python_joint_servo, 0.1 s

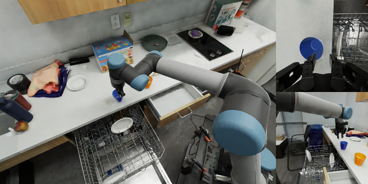R joints -189 -57 66 -108 -94 116, 764 -7 144, 13 -10 -99, -80 58 -16, 32. Camera 438 382 810, 27 -53 -80, -89 -45 0
arm.servo_j([-3.302, -0.990, 1.156, -1.882, -1.646, 2.028])
arm.gripper.move(0.032)

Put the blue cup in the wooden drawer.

arm.servo_j([-3.303, -0.983, 1.168, -1.901, -1.645, 2.027])
